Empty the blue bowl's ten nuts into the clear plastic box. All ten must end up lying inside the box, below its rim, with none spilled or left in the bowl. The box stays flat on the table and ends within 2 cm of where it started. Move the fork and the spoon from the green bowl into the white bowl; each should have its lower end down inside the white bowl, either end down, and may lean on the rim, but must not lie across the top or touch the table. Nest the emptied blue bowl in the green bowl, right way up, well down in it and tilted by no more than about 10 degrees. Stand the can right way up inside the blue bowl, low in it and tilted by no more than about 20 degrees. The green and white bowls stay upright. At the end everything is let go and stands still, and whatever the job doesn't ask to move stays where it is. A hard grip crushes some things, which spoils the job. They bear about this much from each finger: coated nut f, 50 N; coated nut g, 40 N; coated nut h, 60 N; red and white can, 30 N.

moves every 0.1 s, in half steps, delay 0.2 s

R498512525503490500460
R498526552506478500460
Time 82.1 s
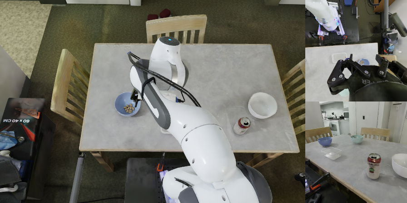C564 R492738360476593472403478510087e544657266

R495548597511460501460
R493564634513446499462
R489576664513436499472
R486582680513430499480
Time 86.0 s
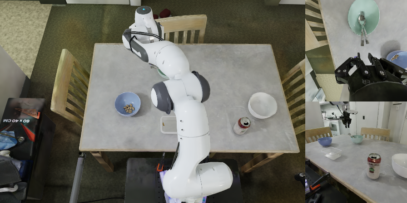C564 R487794471500600500497500400038e526700360

R524594509
R528580505
R522550504
R514524504
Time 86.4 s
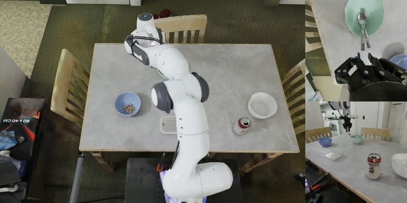C564 R489807470500600498498498400038e526704363

R505508503
R503502503
hold
hold
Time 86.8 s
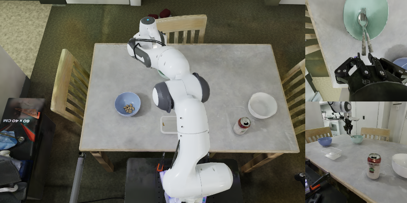C564 R491811470500600498498498400038e527706364

hold
R505500496
R506496495502500499462
R505494496500500500462
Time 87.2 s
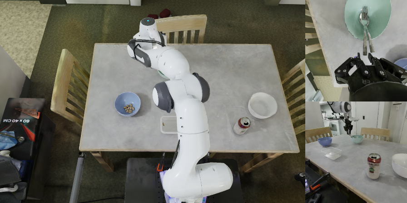C564 R491812471499600500498500400038e527706363

R503494497500500500465
R499496498500500500474
R497500500500500500483
R497502500498500501484
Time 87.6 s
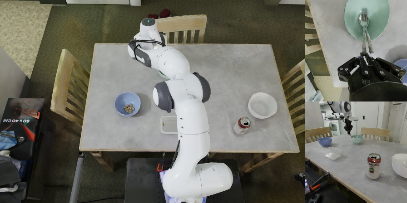C564 R492811470500600500498500400016e527704363

R496502501500500500484
R497502503500500500484
R497502503
R497502503
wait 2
R500474503
R500446503
R500402503
R499368498
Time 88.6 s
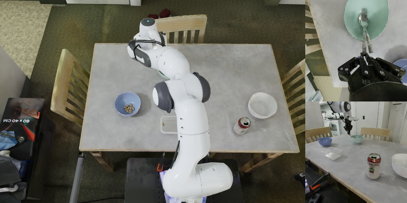C564 R492811470500600500499500400015e527703362

R499366493
R499380490
R499424487493500501490
R499464487493500501490
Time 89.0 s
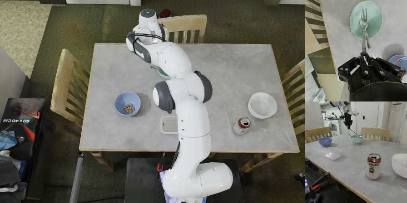C564 R492795472500600503498503400015e528698360

R498492489493500501490
R498502491493500501490
R498502491493500501490
R496502493
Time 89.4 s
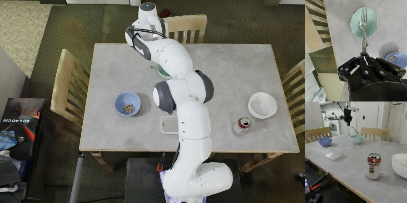C564 R492787471500600502498502400015e528694358

R497502497
R496500501
R495500504
R497500505
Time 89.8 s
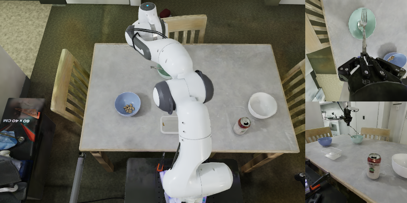C564 R492788470501600500498500400015e528694358

R498500504
hold
hold
hold
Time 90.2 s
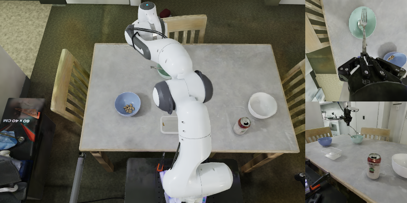C564 R491788470500600499498499400015e528696359

hold
hold
hold
hold
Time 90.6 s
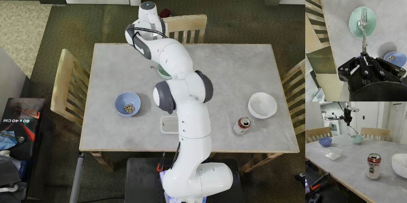C564 R492788471500600499498499400015e528695359

R529500491500504500490
R556500482501508502490
R604500464501516502490
R642496450504522502490
R669492434504526502490
R682488422504528502490
R684486415504530502490
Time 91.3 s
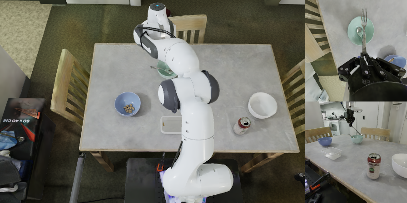C564 R505789469499600499491498400015e534691357

R683488411506530500490
R679490409506530500490
R677490411506530500490
R674492413506530500490
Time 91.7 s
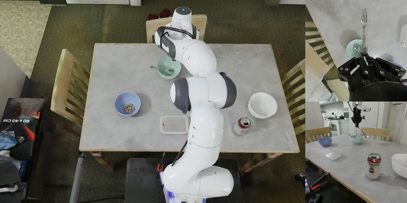C564 R532788462497600499476498403015e544681350

R674492416506530500490
R673492418506530500490
R672492420507530499490
R672492423507530499490
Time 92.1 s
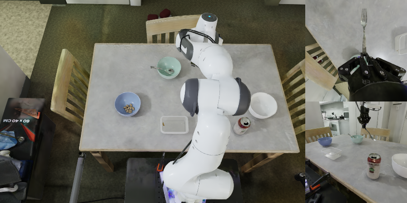C564 R559788453496600499462498407015e551675343

R671492425508530501490
R669492426507530502490
R670492427506530500490
R670492430506532500490
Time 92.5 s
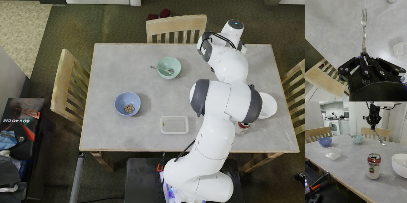C564 R586787443495600500449498414015e558672338

R669492431506532500490
R666500437506530500490
R664510441506528500490
R627550460504522499490
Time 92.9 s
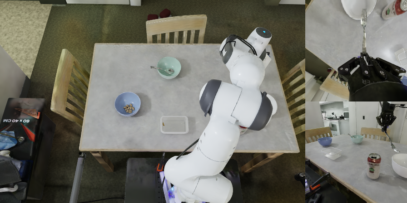C564 R612787434494600502437498422015e565672335

R589590477503516500490
R549612495502510499490
R524618506503506497490
R515596511503504495490
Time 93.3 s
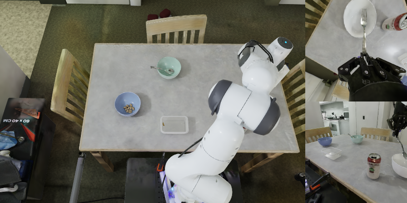C564 R630792426493600504429498429015e571675335

R512572511503502495490
R512538511505502496490
R512514511505502496490
R512500508506502495490
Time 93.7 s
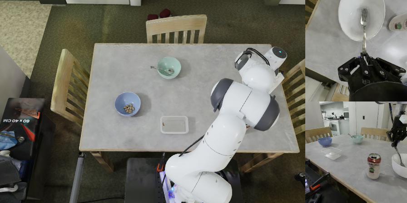C564 R631807426493600503429497430015e575681341

R512496505506502495490
R511498504505502496515
R510498502505502496515
R507500499503502497515
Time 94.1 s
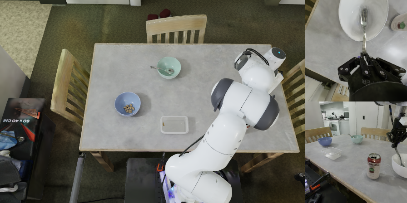C564 R631808427493600503429497430015e575682342

R506500498503502497507
R503502495
R501502492
R499502490
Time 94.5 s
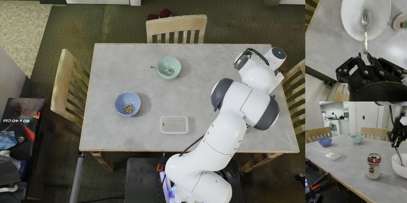C564 R632808428494600506428500430030e575682341

R498500491
R496498495
R496496498
R497494500
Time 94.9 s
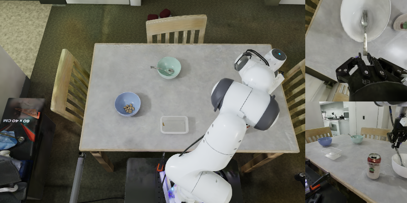C564 R633809427495600506428500431029e575682341

R497494500
R499494498
R499496498
hold
hold
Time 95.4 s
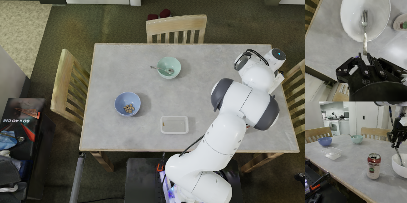C564 R632808427495600506428500431029e575681341

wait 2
R500472500
R500444500
R471410507497494500508
R440388510497488500508
R388410521494478500505
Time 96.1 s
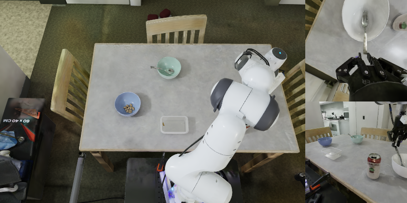C564 R633805427495600507428501431031e574680340

R351444524493472498500
R325478526493468498500
R317500528492466497500
R322508528493466495500
